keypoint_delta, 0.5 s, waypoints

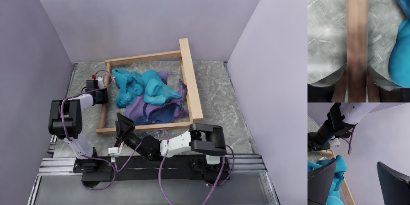R -156 701 329, -82 -22 53, 26 -96 2, 74. L -303 928 581, 7 77 64, 99 -12 4, 29. Camera 956, 1 86 52, 100 -1 0

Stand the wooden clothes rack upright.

R500500500501495500499503500 L516436500449509496506496498
